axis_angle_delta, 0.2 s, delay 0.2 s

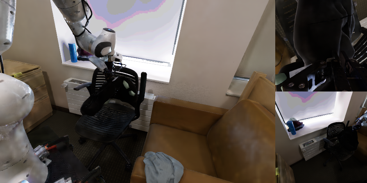R 595 280 117, 13 23 -96, 5 97 24, 10. Camera 20 -416 523, 71 52 -48, 62 -78 8

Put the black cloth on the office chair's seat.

position: 1.9 6.5 -1.7; rotation: 0.08 0.01 1.00 21.8; gripper: 0.0
